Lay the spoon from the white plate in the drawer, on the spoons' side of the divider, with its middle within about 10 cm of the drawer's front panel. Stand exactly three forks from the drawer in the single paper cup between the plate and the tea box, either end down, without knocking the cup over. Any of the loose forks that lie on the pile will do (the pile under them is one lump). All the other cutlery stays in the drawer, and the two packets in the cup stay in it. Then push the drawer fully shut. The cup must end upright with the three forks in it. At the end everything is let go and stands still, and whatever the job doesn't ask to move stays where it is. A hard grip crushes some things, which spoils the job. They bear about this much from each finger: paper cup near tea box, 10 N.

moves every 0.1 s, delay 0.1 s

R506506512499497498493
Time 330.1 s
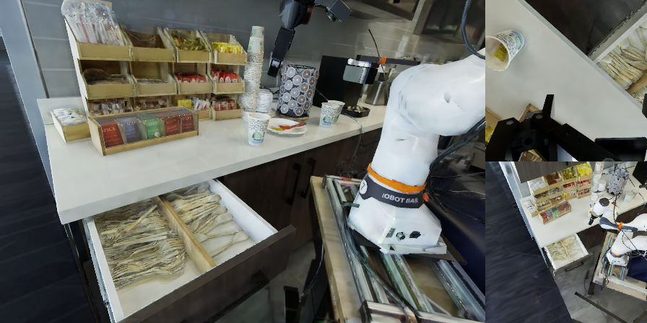C528 R522518406483596524480520404088e647455351

R512511525498494497493
R518516537497491495495
R515514533498493496500
R515515535498492496493
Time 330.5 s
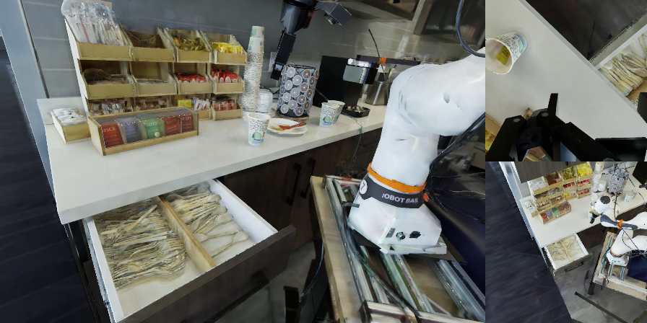C528 R526521413486597519486517402080e646454352

R515515537499491496493
R517517543499490496493
R513513535499492497500
R513512537499492497493
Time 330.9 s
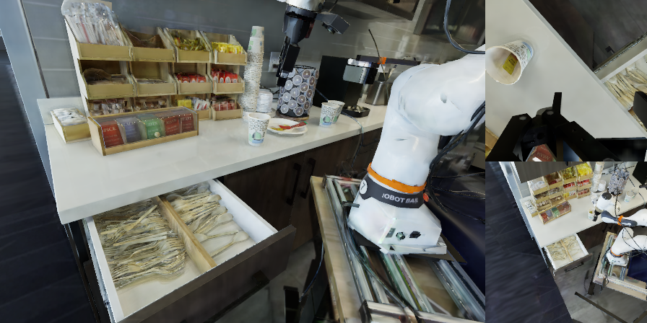C528 R531527422488598515495515401073e644452355

R514512539499491496493
R516514545499490495495
R512511537499492496500
R513512539499492496493
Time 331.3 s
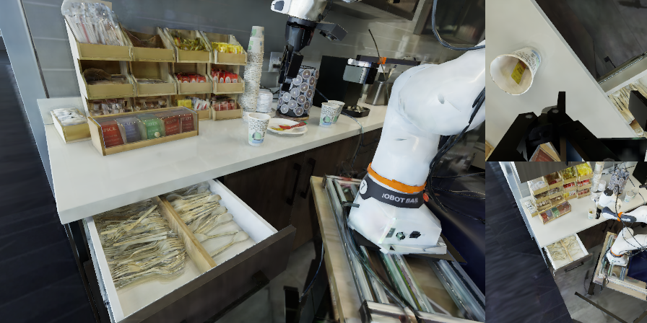C528 R535531431491599511503512401066e641449358

R514513541499491496493
R517515546499490495493
R513512538500492496500
R513512539499491496493
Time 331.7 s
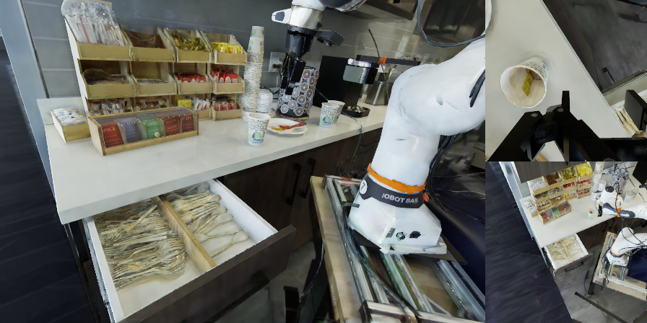C528 R540535441494599508511509401059e636446362

R513513541499490496493
R515515545499489495493
R511512537499492496500
R511512538499492496493
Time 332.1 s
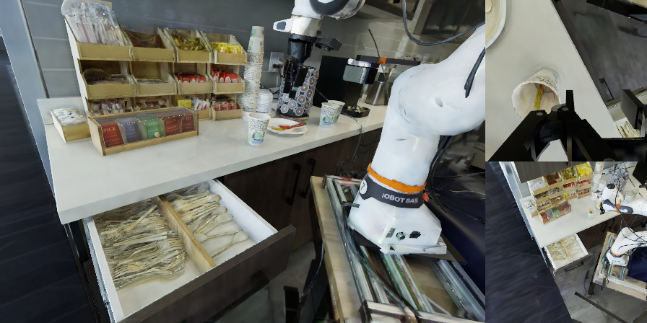C528 R545539451497600505520505402052e631443367

R512513541499490495493
R515515546499489495495
R511512538500492496500
R511512539499492496493
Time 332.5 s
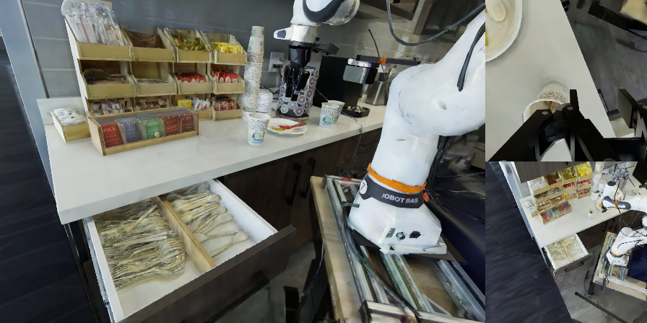C528 R549544461501600503528502404044e624440373

R512513540499491495493
R514515544498489495495
R510512536498492497500
R510512538498492496493
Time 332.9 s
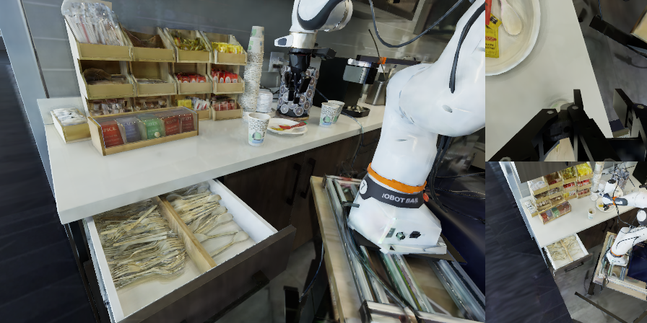C528 R554548470506600500536498407037e615438378

R511513540499492496493
R513516545499491496493
R511512538499493496500
R512513540500494496496
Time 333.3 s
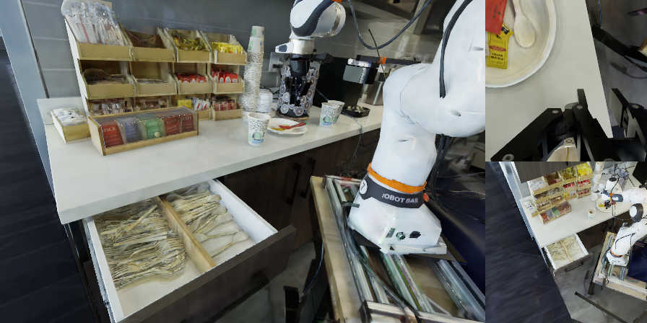C528 R558553479508600497543494410030e602437383

R513514543501494495500
R516517548501493495500
R515513541502494494500
R518516543502495493500
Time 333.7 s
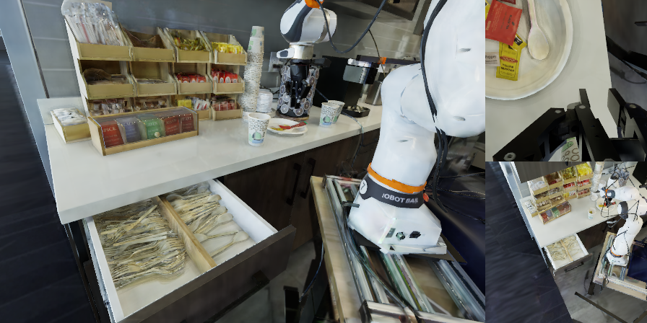C528 R561557488508600496547492412026e583439387

R518519543502496494500
R518521544501497497500
R515518537501497498500
R513516534
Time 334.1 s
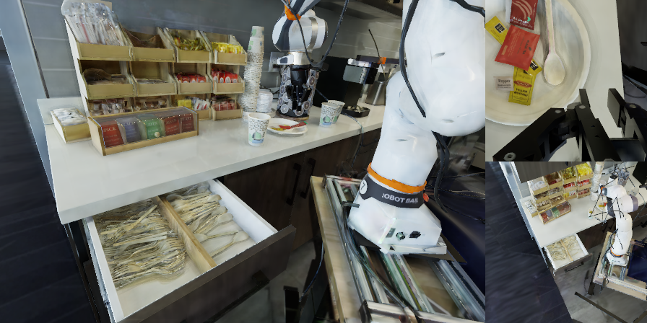C528 R566563498513599497549491413026e567445392

R508514530
R505512527
R504510524
R503508521
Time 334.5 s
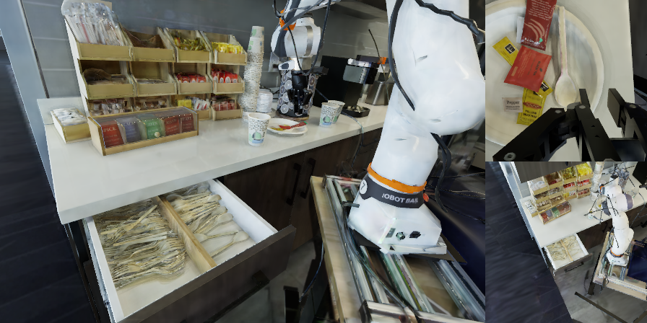C528 R569567504515599497549490414026e561450398

R502506518
R501505516
R500505515
R500505514
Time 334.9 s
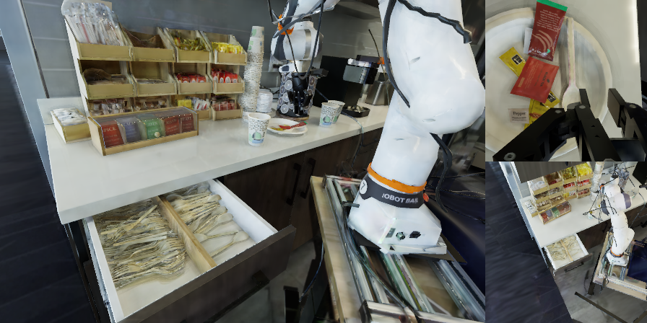C528 R571568508515599497550490414026e559452401

R500505514
R499504511
R498503509
R497501506
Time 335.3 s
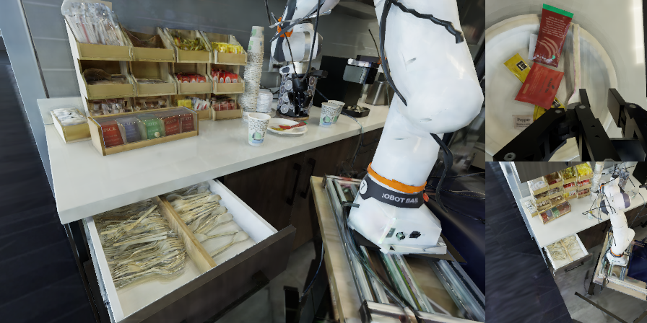C528 R572570510515599497550490414026e558454403

R496500505
R496500505
R496500505
R497500504
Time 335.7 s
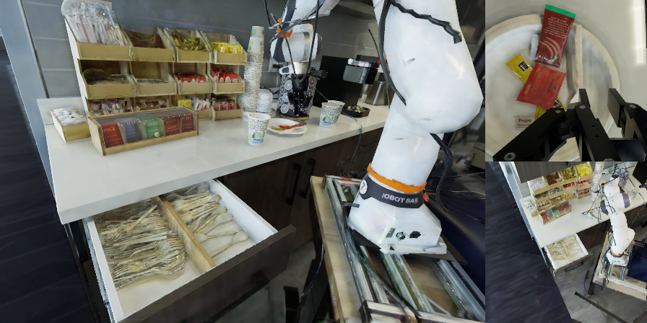C528 R571570511515599497550490414026e558454404

R499500502
hold
hold
hold
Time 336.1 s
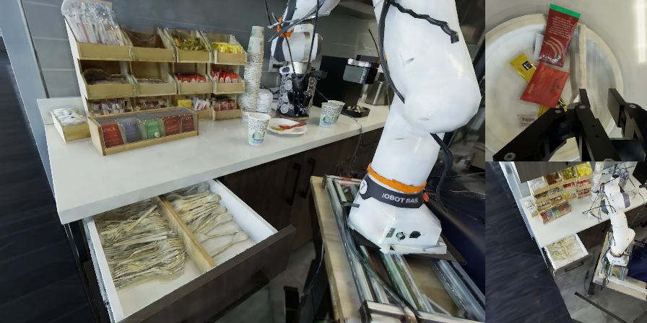C528 R571570511513599498550491414026e559454405

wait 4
R503512503501499498500
R505523505502497497500
R507531507502497496500
R508527504501498497500
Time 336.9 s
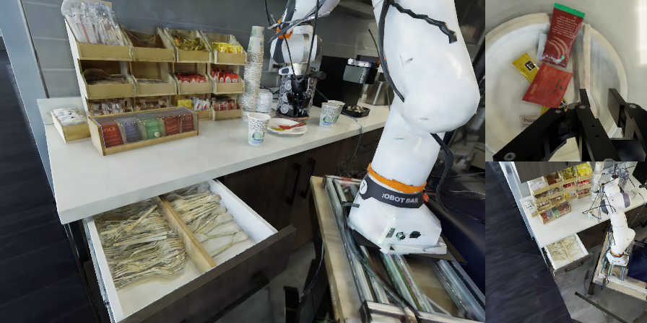C528 R571573513514599499552492415026e558456406

R508526502500499497500
R506523500
R504520500
R503518499
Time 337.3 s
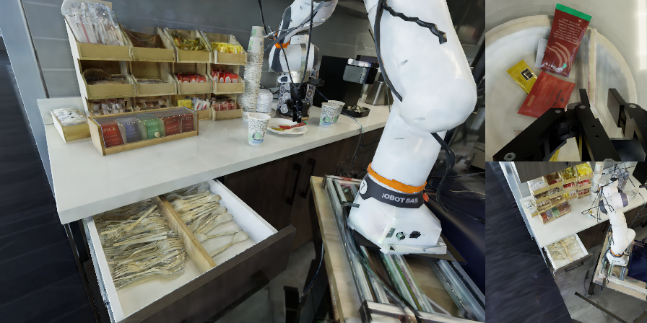C528 R572580513516599499552491415026e556459408

R503516499
R503514499
R504513499
R504513499
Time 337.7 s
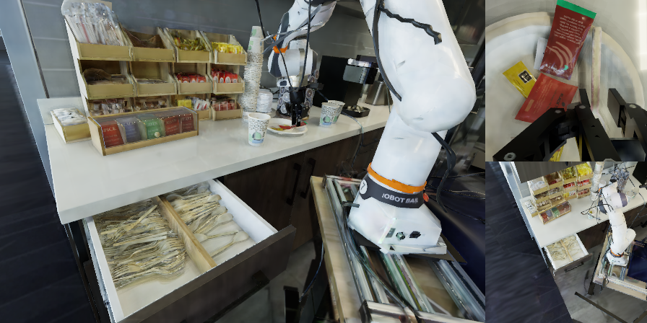C528 R572584513516599499552491415026e555460410

R504513498
R504510498
R503508498
R503505498
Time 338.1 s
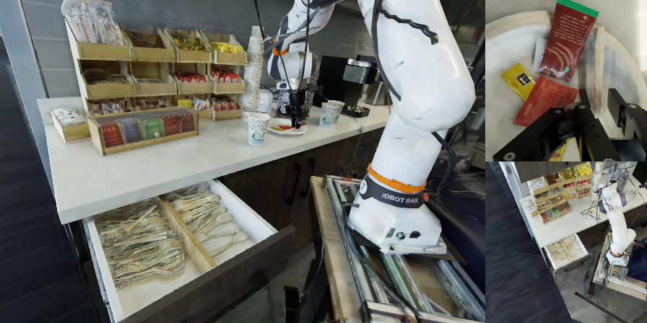C528 R572586513516599499552491415026e555461411

R503504498
R503504498
R503504498
R503504498
R502503498
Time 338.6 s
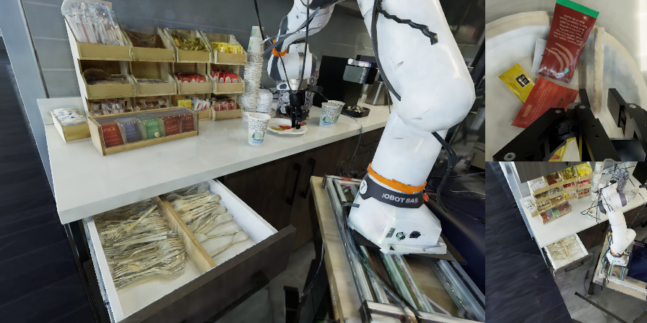C528 R573586513517599500553491415026e555461411

R501502499
hold
hold
hold
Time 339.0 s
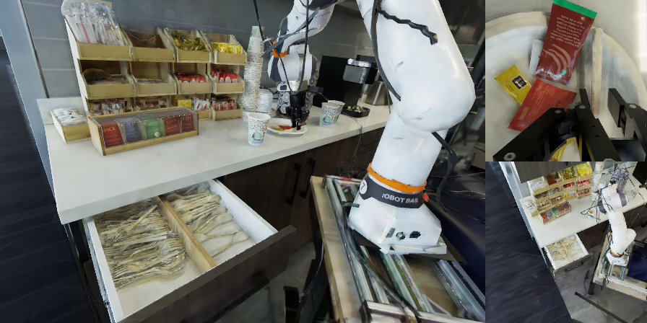C528 R573587513517599500553491415026e555462411

hold
R500499500500500500475
R500499500500500500475
R500499500500500500478
R500499500500500500487
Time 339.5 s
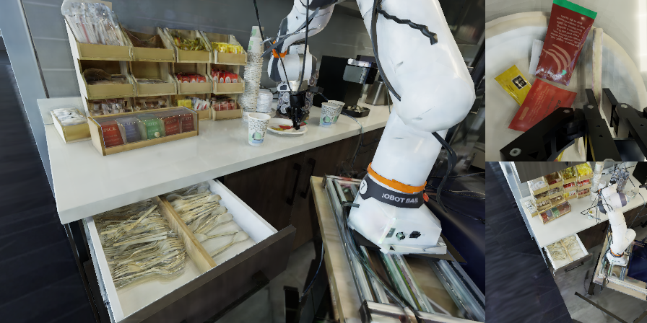C528 R573587513517599500553491415008e555462411

R500499500500500500492
R500499500500500500492
R500498500500500500492
hold
R499476496
R498454492
R497433487
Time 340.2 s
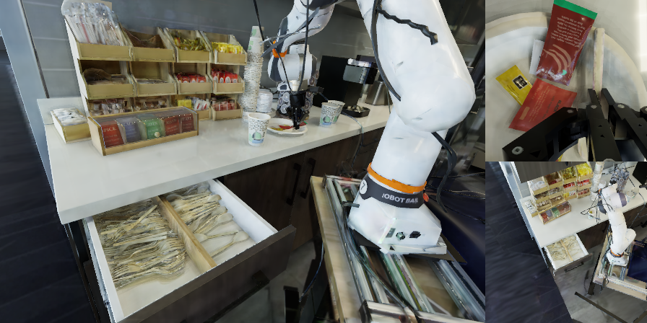C528 R573584514517598501553491416008e556459409

R496420480
R496438478
R497462478498502502492
R500485480497502501492
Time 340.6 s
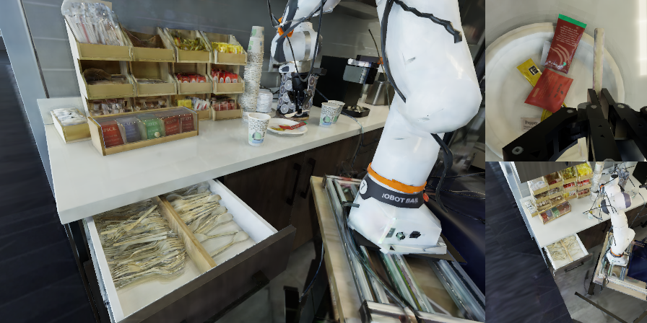C528 R571565513516599503554494416008e561452403

R503497483497502499492
R503500486497502498492
R502498489498502498492
R501496492
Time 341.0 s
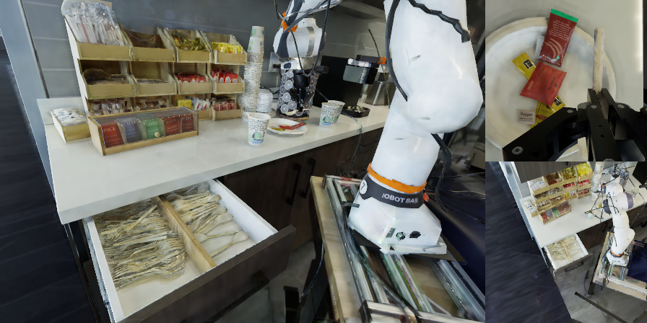C528 R572566510516599501554492416008e563450401

R501495495
R501495497
R501496499
hold
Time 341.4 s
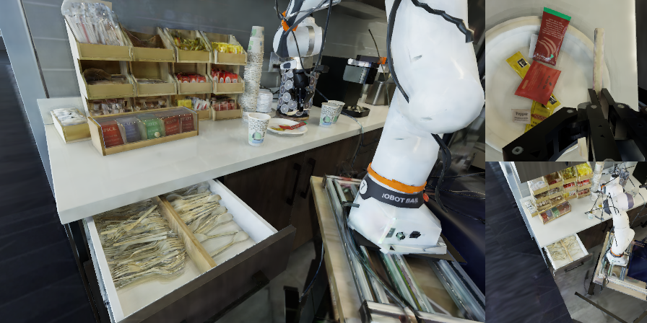C528 R572564509517599500553491415008e563449400

hold
hold
hold
hold
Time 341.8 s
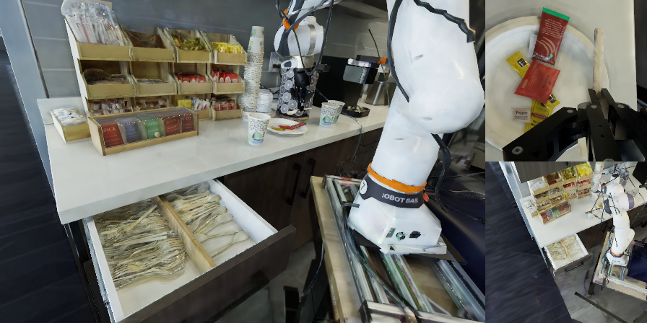C528 R572564508516599500553491415008e564448399

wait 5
R497501486
R494502472499499500492
R492501458
R492499465
R491497462501499503492
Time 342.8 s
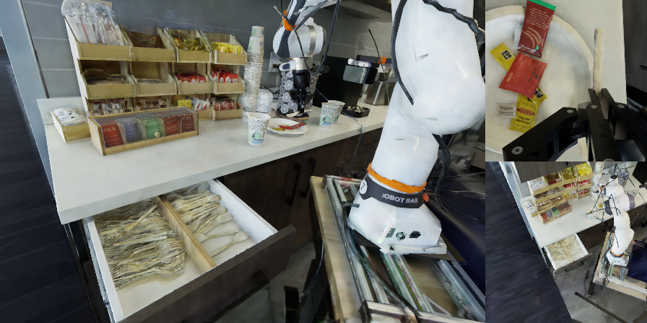C528 R571565500520598497553487416008e567446395

R492497460502499504492
R492497454502499504492
R491498464502500505492
R488498461501500507492
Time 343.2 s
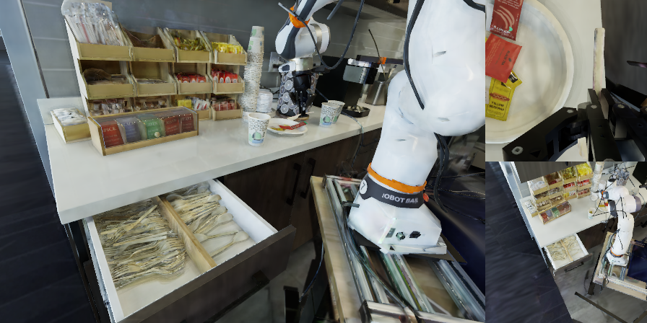C528 R570565488522598497554486417008e576441389

R488498460501500507492
R488498456501500506492
R489497465501501507492
R487497462501501508492
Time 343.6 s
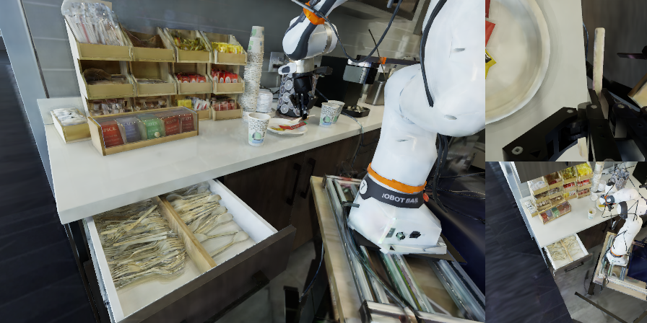C528 R569565477522598498555486418008e591437385

R487496460500501507492
R487496454500500506492
R491495464499501505492
R491495464499501504492
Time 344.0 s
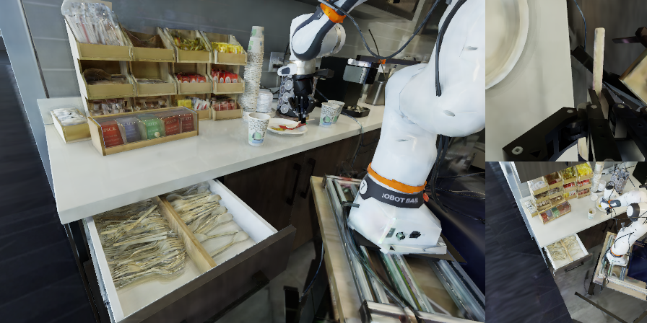C528 R564566464518598498557488418008e606437381

R492496462499501503492
R491497457
R495497467
R494498465
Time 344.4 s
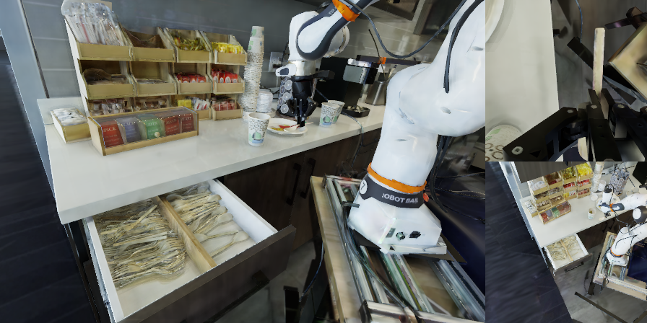C528 R561566454518598497557487419008e613438378

R493499463499502502492
R491500458
R489501455499501502492
R488502454
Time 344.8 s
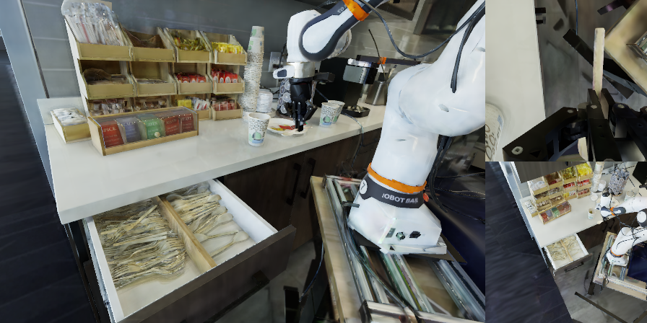C528 R556567441517599497558487419008e619439374

R487502454498501501492
R486503455
R484504455
R481505454498501501492
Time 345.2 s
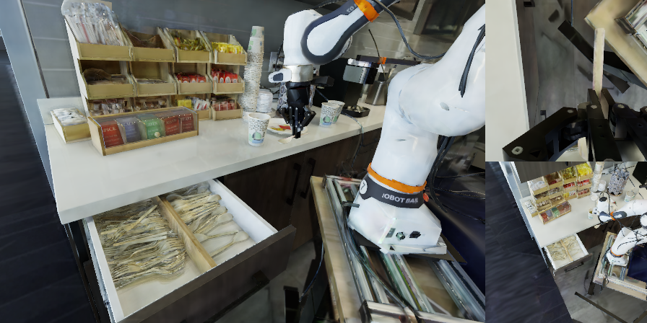C528 R552569430517599497559487420008e623440373

R486503466497502502492
R484504466497502502492
R481505465497502502492
R475506460497502502492
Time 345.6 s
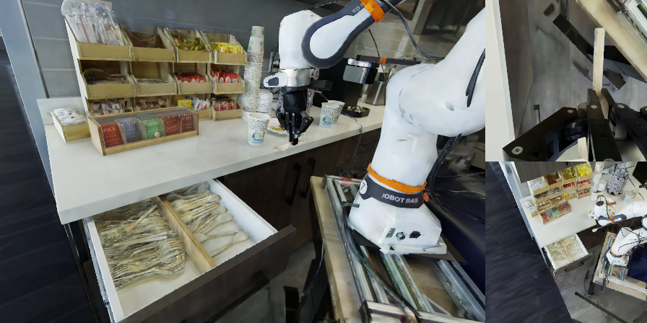C528 R548570420517598496560486421008e624440373

R479505469497502502492
R478507469497502502492
R477509468497503502492e489497510
R473511463497503502492e483496512
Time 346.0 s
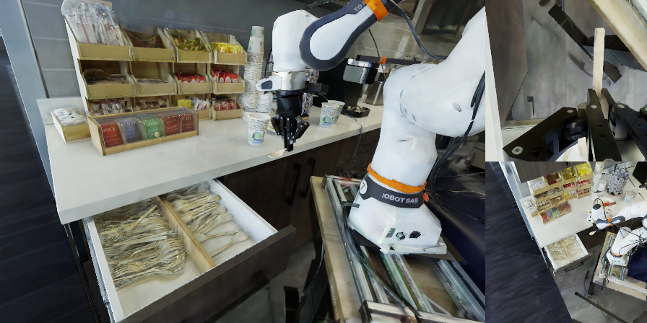C528 R542572410517598495560486422008e623440374

R478510471498502501492
R478511471498502501492
R476512470498503500492
R473513465498503500492
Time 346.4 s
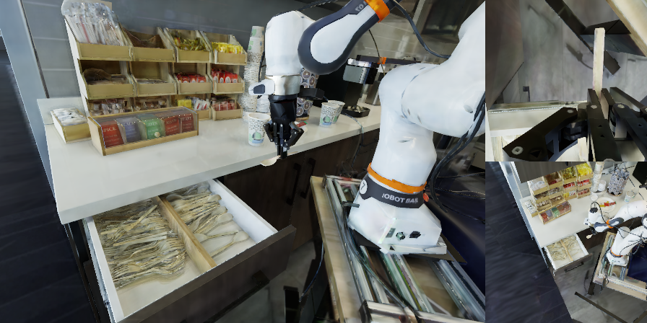C528 R536573399515599494561486422008e619439377

R479511473498502500492
R478513473
R476513472498503500492
R472514467498503500492
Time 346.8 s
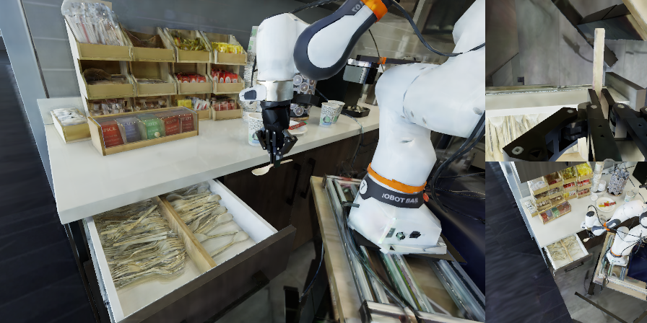C528 R530576389514599492562485423008e613438379

R477511475
R475512476
R472513475499502499492
R468515470
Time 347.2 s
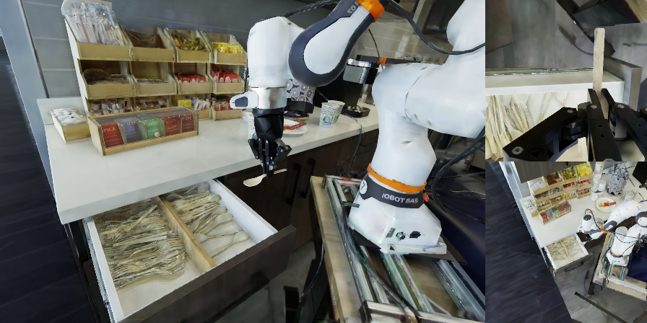C528 R525578379514599490562484423008e605436379

R474513479
R473518480
R471522480501503499492
R469525477
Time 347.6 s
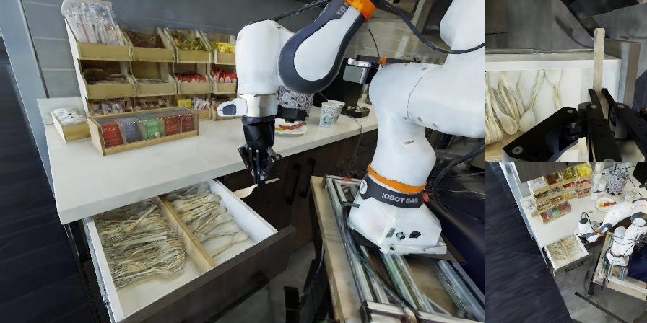C528 R518581371514598489562483424008e595436376

R474522484
R477523489
R478523493
R479522495
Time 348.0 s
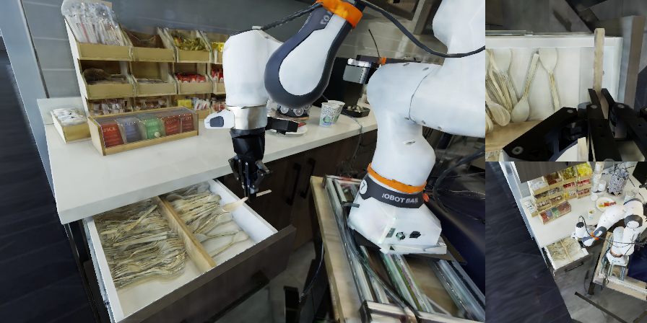C528 R514586364515598490561483423008e584436372

R481521496
R483519498
R484517499
R485516500
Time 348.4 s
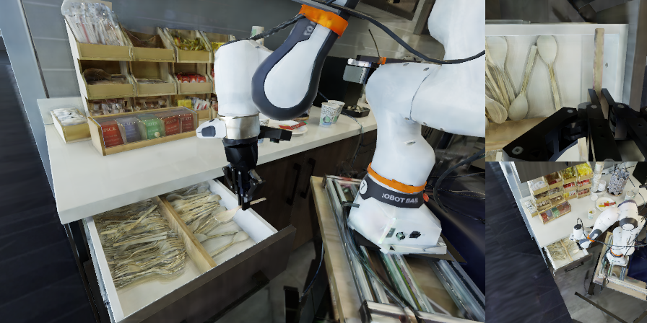C528 R511590361515598490561483423008e577437368

R486514500
R486514500
R487514500
R488512501
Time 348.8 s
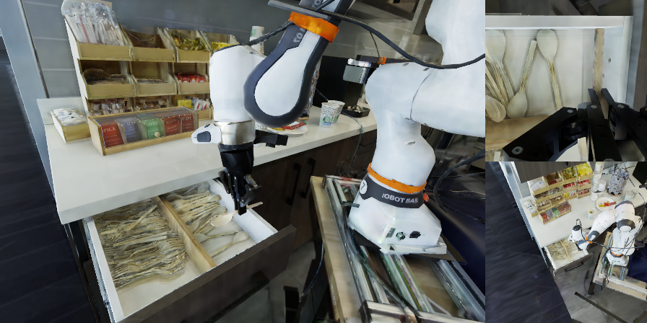C528 R509592360515598490561483423008e574438365

R490510502
R491508504
R492507504
R493506504
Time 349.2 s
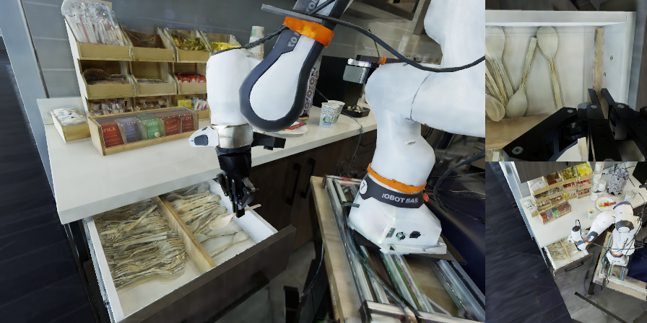C528 R508593360516598490561483423008e571438364

R493506504
R494506504
R496505503
R497503502
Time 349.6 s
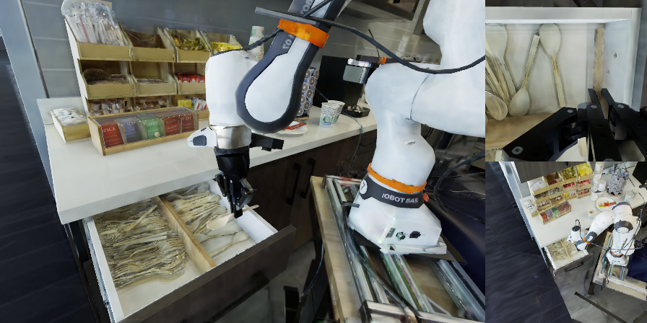C528 R507595360515598490561483422008e570439363

hold
hold
hold
R501498499
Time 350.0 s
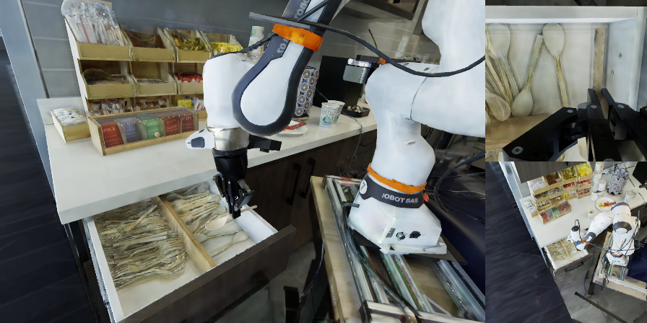C528 R506595361515598491561483422008e568439362

R502499499
R502499499
R501499499
R502499499
R502499500
R502499500
R505513498498500500492
R509527497496500501492
R511536498497500501492
R511546502
R508550503
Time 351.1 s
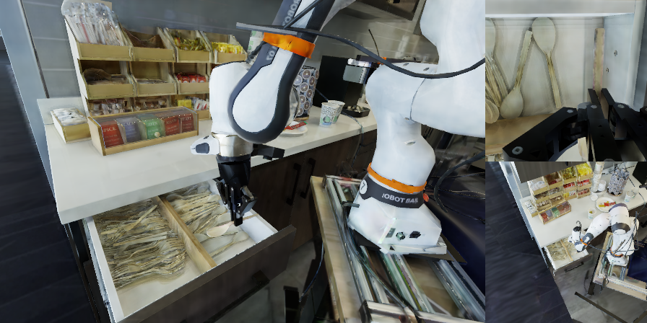C528 R509603358512598485560480422008e562442358

R505548503
R501537503501499499492
R497532502
R495528502
